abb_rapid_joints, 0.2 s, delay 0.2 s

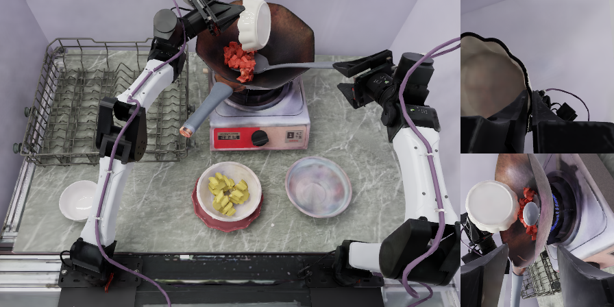R joints -8 75 70 -22 -20 63, 399 -273 305, 89 22 -41, -31 -38 -87, 53. L joints -18 147 132 42 41 -98, 577 -27 338, 44 -83 34, -32 21 92, 6. Camera -179 23 956, 48 -4 -87, -1 -100 4
T_ROB_R: MoveAbsJ [-8.4,74.9,70.4,-22.0,-20.1,63.1], vmax, fine, tool0;
T_ROB_R: g_MoveTo 53.0;
T_ROB_L: MoveAbsJ [-18.0,147.3,131.6,41.9,41.2,-97.5], vmax, fine, tool0;
T_ROB_L: g_MoveTo 5.8;

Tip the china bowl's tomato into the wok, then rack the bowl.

T_ROB_R: g_MoveTo 53.5;
T_ROB_L: MoveAbsJ [-16.6,149.6,133.7,45.5,38.9,-107.1], vmax, fine, tool0;
T_ROB_L: g_MoveTo 0.0;
